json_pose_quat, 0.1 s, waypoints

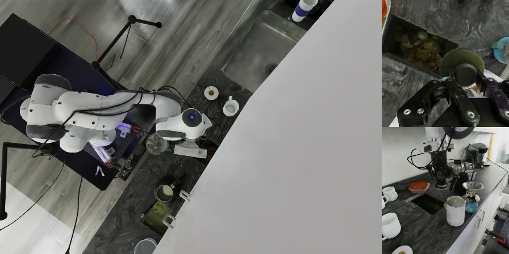R 473 225 190, 8 -14 -99, -91 -41 -1, 38. Camera 539 140 1327, -10 13 -99, 83 55 -1
{"arm": {"position": [0.473, 0.225, 0.190], "rotation": [0.038, 0.837, -0.542, 0.069], "gripper": 0.038}}

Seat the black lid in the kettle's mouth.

{"arm": {"position": [0.474, 0.114, 0.206], "rotation": [0.035, 0.842, -0.535, 0.052], "gripper": 0.000}}
